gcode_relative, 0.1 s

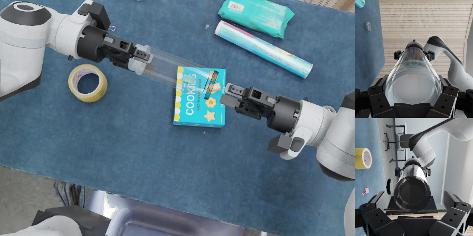R 477 -29 281, -1 100 0, 0 0 100, 85. L 482 156 278, 1 -100 1, 0 1 100, 65. Camera 243 -6 1086, 18 7 -98, 36 -93 0

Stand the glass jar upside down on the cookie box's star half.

T2 G91 G1 X0.0 Y0.0 Z0.0 A0.0 B0.0 C0.0 S24.8
